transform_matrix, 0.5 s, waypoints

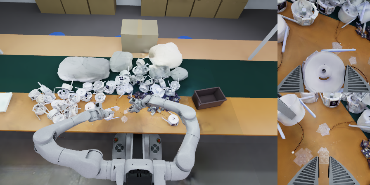R 563 84 82, 18 50 -85, 95 -32 1, 25. L 503 282 106, 44 -13 -89, 21 -95 25, 109. Camera -92 16 1373, 55 -1 -83, 1 -100 2
right matrix: 0.267 0.946 0.183 0.563 0.803 -0.323 0.501 0.084 0.533 0.013 -0.846 0.082; gripper: 0.025
left matrix: 0.872 0.213 0.442 0.503 0.297 -0.946 -0.132 0.282 0.390 0.246 -0.887 0.106; gripper: 0.109

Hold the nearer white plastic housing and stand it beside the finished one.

right matrix: 0.081 0.991 0.109 0.559 0.797 -0.130 0.589 0.055 0.598 0.039 -0.800 0.134; gripper: 0.018
left matrix: 0.807 -0.348 0.478 0.541 -0.160 -0.906 -0.391 0.246 0.569 0.239 -0.787 0.120; gripper: 0.068
